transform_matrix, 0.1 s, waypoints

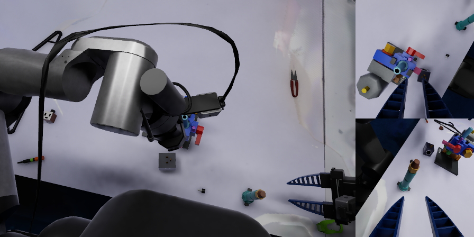R 246 -295 131, -4 81 -59, 90 28 33, 39. L 315 19 220, 16 -25 -95, -89 -46 -3, 26. Camera 127 -17 776, 36 8 -93, 22 -98 0
right matrix: -0.433 0.901 -0.038 0.246 0.515 0.281 0.810 -0.295 0.740 0.331 -0.585 0.131; gripper: 0.039
left matrix: 0.427 -0.890 0.160 0.315 -0.854 -0.455 -0.254 0.019 0.299 -0.029 -0.954 0.220; gripper: 0.026

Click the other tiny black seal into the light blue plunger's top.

right matrix: -0.384 0.923 0.022 0.227 0.459 0.170 0.872 -0.286 0.802 0.344 -0.489 0.114; gripper: 0.040
left matrix: 0.388 -0.910 0.144 0.287 -0.876 -0.413 -0.247 0.001 0.285 -0.030 -0.958 0.197; gripper: 0.027
